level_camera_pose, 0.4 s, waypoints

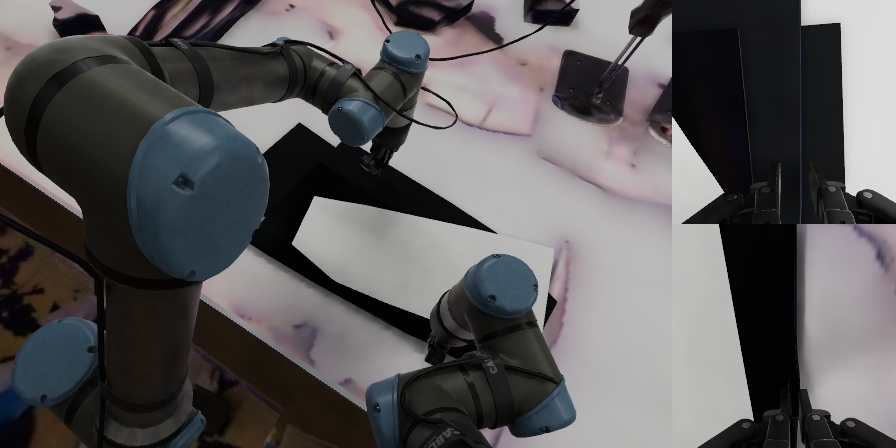R 203 768 170, 0 100 0, -46 0 -89, 9. L 119 765 538, -2 100 1, 64 0 77, 26. Camera 822, 3 89 46, 100 -3 0
R551692293500600500454500411009 L530691384498600501564500577026

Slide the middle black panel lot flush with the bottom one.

R551692293500600500454500411000 L530698385500600500564500576024
